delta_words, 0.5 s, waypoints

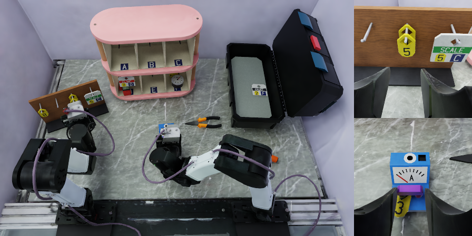R -18 902 459, -8 25 96, 100 1 9, 36. L -363 838 530, -42 3 91, 91 1 42, 41. Camera 961, 2 85 52, 100 -2 0

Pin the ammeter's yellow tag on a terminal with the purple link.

R right 1 down 7 near 1 tipnear 1 tipright 1 open 11 L open 1
